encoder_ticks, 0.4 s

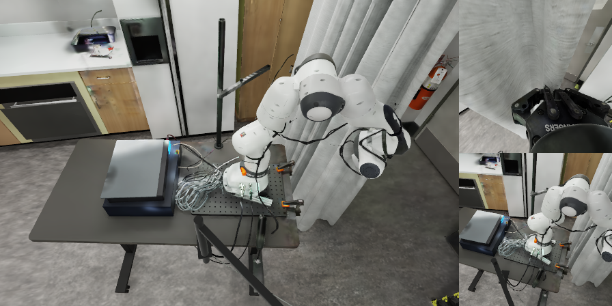R joints -53 17 48 -136 97 136 33, 581 98 209, 54 74 -40, 80 -60 -3, 8. Camera -116 -743 1155, -1 64 -77, 100 2 0
1442,2243,2597,500,3156,3590,2424,8

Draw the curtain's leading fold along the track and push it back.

1435,2215,2601,488,3170,3559,2407,0
